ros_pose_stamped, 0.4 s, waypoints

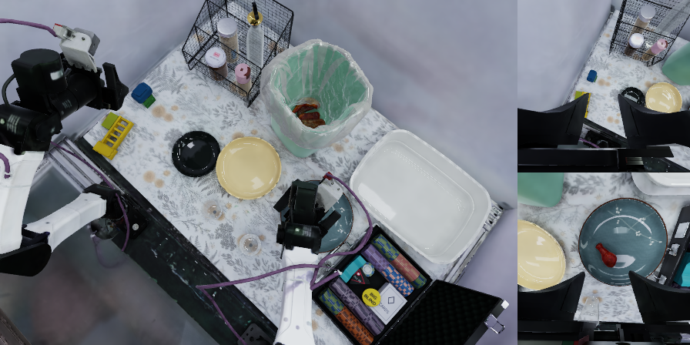R 341 -119 89, 50 1 -87, -1 -100 -2, 91. L 247 411 300, 75 33 -57, 40 -91 1, 59. Camera 188 -95 963, 18 16 -97, 66 -75 0
right_pose: {position: {x: 0.3414, y: -0.1192, z: 0.0889}, orientation: {x: -0.966, y: 0.006, z: -0.257, w: 0.008}}
right_gripper: {position: 0.0912}
left_pose: {position: {x: 0.2472, y: 0.4108, z: 0.3005}, orientation: {x: -0.867, y: -0.185, z: -0.453, w: 0.092}}
left_gripper: {position: 0.0586}

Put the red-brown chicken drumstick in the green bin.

right_pose: {position: {x: 0.3449, y: -0.1233, z: 0.0763}, orientation: {x: -0.966, y: 0.004, z: -0.257, w: 0.001}}
right_gripper: {position: 0.0920}
left_pose: {position: {x: 0.2470, y: 0.4107, z: 0.3002}, orientation: {x: -0.867, y: -0.185, z: -0.453, w: 0.092}}
left_gripper: {position: 0.0594}
